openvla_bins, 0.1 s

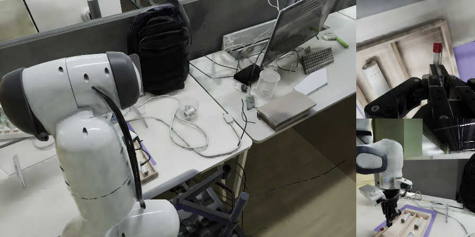R -239 232 1023, -8 69 72, -97 12 -21, 8. Camera 981, 0 -67 -75

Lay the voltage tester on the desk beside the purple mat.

128 128 128 128 128 128 1
